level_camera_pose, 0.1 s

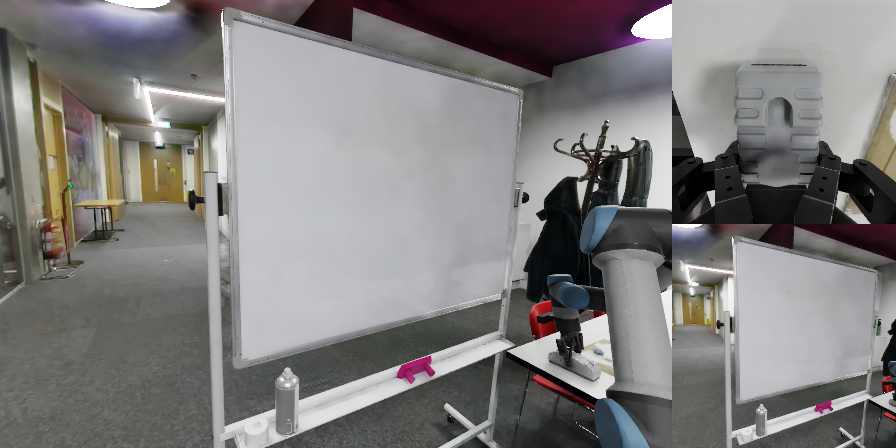R 861 607 995, 13 96 -24, 88 0 48, 52. Camera 639, 0 14 99, 100 -3 0
R715652499513596476588500548052

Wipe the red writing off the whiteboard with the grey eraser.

R715652499513596476588500548019
